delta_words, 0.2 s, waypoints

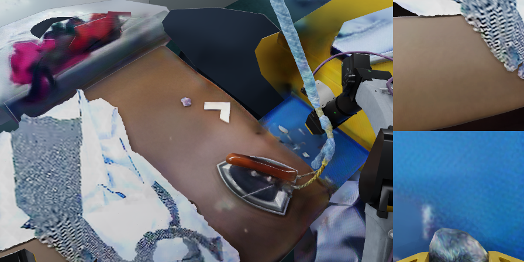R 324 770 562, -23 94 27, 81 3 59, 27. L -282 499 101, -16 88 44, 93 -1 36, 93. Camera 805, 0 82 57, 100 0 0

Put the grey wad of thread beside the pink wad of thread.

R right 22 up 78 near 9 tipaway 4 cw 2 close 27 L right 0
